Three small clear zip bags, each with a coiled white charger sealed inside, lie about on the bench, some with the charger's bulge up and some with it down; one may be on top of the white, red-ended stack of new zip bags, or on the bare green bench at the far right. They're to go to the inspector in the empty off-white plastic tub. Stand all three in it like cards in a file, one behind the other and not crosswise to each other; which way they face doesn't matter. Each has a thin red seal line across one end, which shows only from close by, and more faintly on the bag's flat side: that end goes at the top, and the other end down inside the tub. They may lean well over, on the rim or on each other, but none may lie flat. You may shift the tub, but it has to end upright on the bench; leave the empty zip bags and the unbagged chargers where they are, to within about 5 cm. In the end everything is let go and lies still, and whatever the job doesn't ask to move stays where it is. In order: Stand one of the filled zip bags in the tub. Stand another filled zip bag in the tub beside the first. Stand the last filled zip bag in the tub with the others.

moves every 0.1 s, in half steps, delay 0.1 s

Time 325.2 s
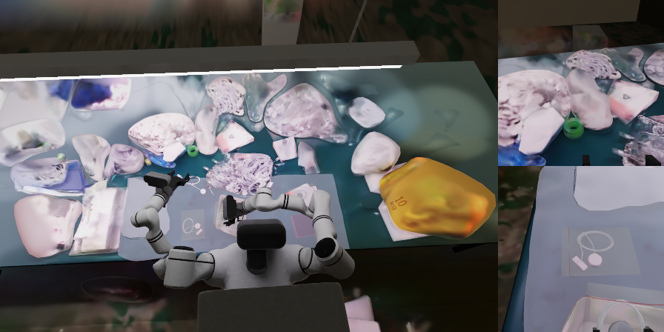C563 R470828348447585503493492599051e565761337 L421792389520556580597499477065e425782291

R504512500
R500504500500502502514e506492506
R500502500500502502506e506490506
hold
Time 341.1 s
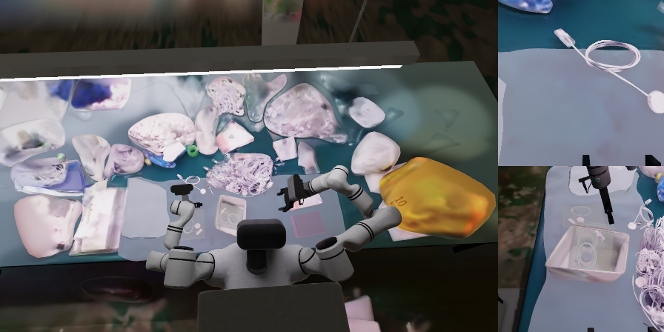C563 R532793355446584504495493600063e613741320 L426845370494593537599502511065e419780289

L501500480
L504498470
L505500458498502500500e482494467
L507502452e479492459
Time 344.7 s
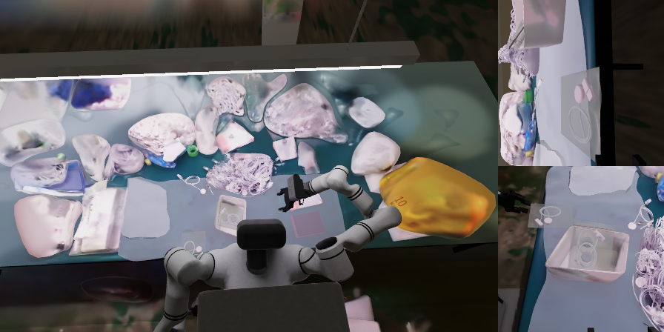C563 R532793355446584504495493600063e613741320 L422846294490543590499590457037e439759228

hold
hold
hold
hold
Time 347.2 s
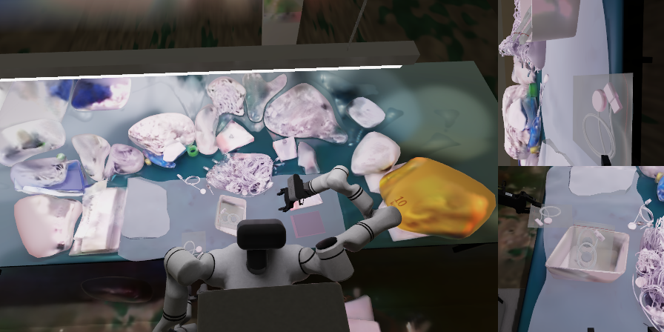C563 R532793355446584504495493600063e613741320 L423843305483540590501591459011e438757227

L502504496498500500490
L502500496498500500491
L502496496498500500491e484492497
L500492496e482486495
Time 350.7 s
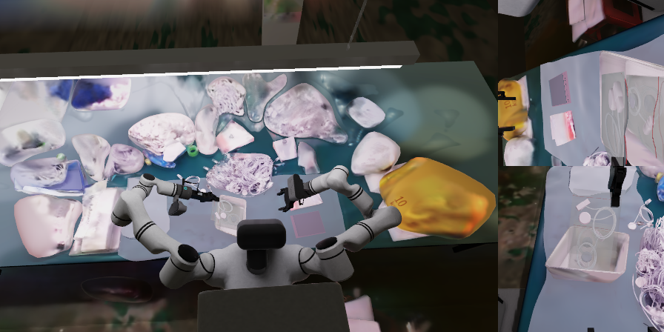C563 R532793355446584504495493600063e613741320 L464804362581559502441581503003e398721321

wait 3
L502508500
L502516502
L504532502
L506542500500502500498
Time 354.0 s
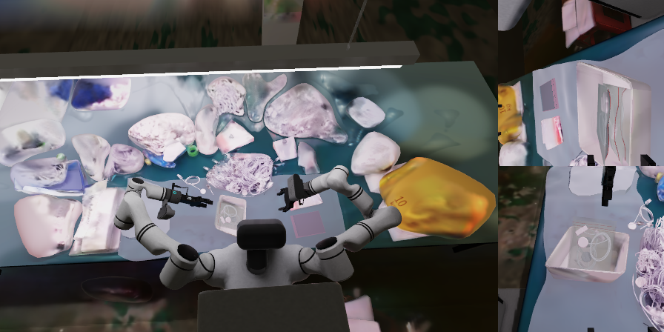C563 R532793355446584504495493600063e613741320 L447808357581559501441581505062e397727319

L426476465
L450484475
L467490484
L487496491
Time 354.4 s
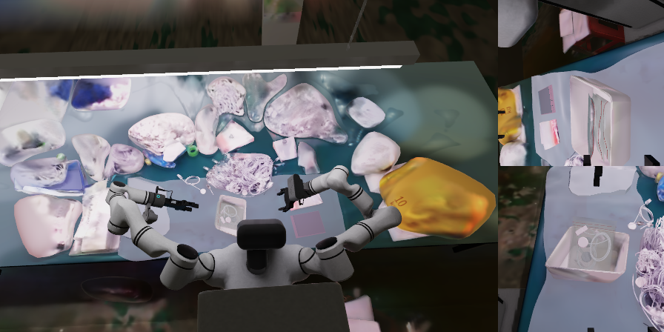C563 R532793355446584504495493600063e613741320 L437804352581559501441580504063e394726315

L494500496
hold
hold
hold
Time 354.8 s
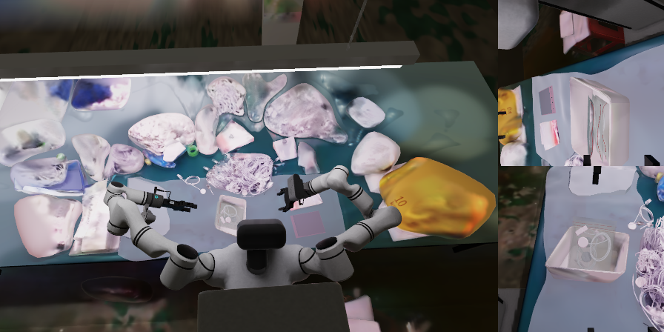C563 R532793355446584504495493600063e613741320 L436804351581559501441580504063e394726315

hold
hold
hold
hold
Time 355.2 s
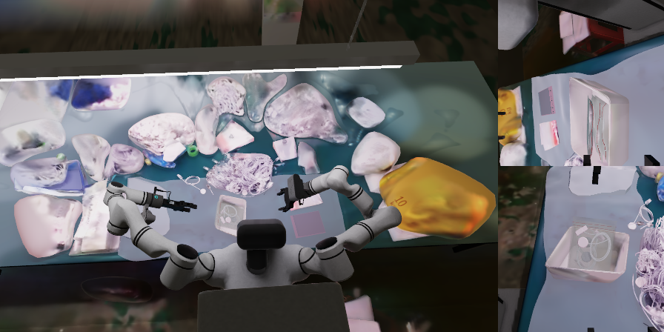C563 R532793355446584504495493600063e613741320 L435804351580559501441580504063e394726315

hold
hold
hold
hold
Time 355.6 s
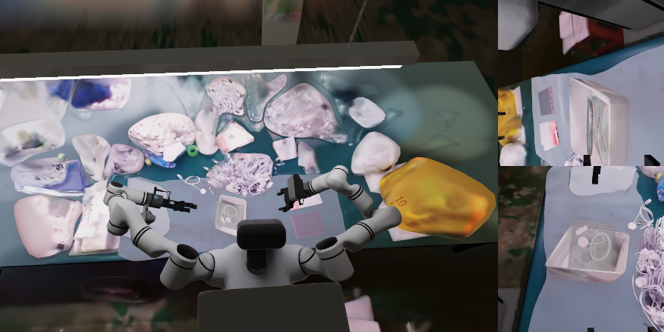C563 R532793355446584504495493600063e613741320 L435804351580559500441580504063e394726315

hold
hold
hold
hold
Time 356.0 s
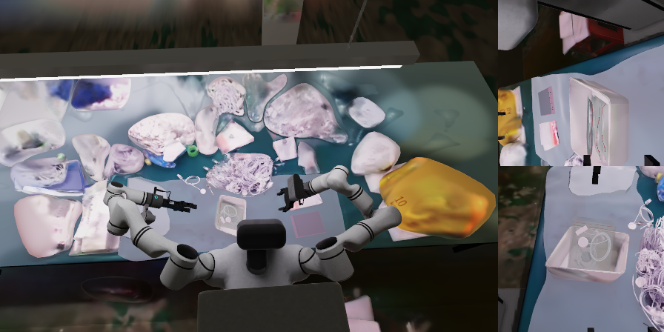C563 R532793355446584504495493600063e613741320 L435804351580559500441580504063e394726315

done
